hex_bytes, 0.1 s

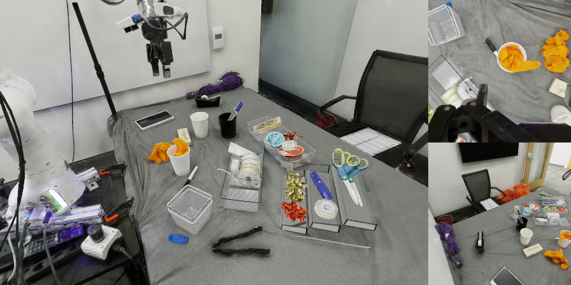R -191 245 750, -2 97 -23, -58 17 80, 88. Camera 628, -4 57 82, 100 7 0

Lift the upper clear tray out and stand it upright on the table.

7BB7028E17A77F679E007
